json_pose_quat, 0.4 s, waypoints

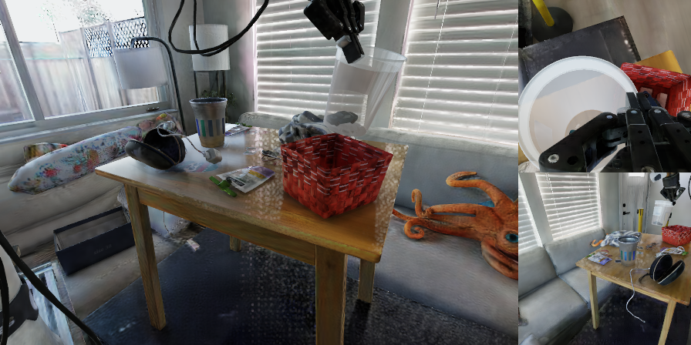R 524 -191 229, 0 -52 -86, -100 4 -3, 5. Camera 102 -429 226, 62 68 -39, 73 -68 -2
{"arm": {"position": [0.524, -0.191, 0.229], "rotation": [0.185, 0.665, -0.696, 0.195], "gripper": 0.005}}

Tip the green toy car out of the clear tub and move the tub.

{"arm": {"position": [0.461, -0.146, 0.238], "rotation": [0.118, 0.691, -0.702, 0.122], "gripper": 0.000}}
